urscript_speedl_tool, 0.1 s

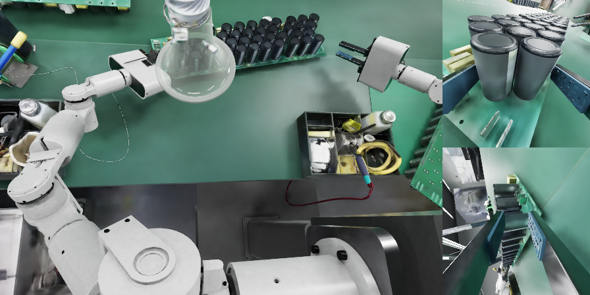R 522 730 554, -64 42 64, 22 90 -37, 28. L -23 755 472, 72 39 58, 69 -24 -69, 89. Camera 809, 14 96 26, 99 -15 0

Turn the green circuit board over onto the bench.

speedl(in_tool([0.000, 0.000, 0.000, 0.00, 0.00, 0.00]), a=5) # right
rq_move(184) # right
speedl(in_tool([0.021, 0.007, -0.004, -0.04, -0.09, -0.17]), a=5) # left
rq_move(43) # left
